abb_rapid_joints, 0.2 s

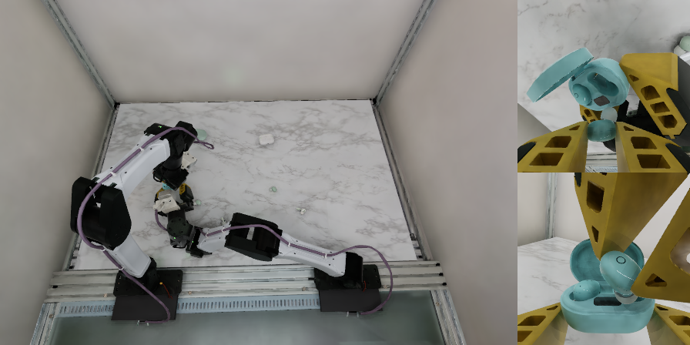R joints 77 161 108 64 63 -22, 296 253 77, 97 21 9, 19 -96 20, 58. L joints -20 98 79 -77 -16 11, 281 250 124, 0 29 -96, -54 -81 -24, 19. Camera -147 -17 938, 50 -2 -87, -3 -100 1
T_ROB_R: MoveAbsJ [76.9,161.2,108.0,64.0,63.0,-22.1], vmax, fine, tool0;
T_ROB_R: g_MoveTo 57.8;
T_ROB_L: MoveAbsJ [-19.6,98.0,78.9,-76.7,-16.4,10.9], vmax, fine, tool0;
T_ROB_L: g_MoveTo 19.2;

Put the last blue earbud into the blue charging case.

T_ROB_R: g_MoveTo 17.0;
T_ROB_L: MoveAbsJ [-19.5,96.5,79.7,-74.2,-17.6,12.1], vmax, fine, tool0;
T_ROB_L: g_MoveTo 14.3;
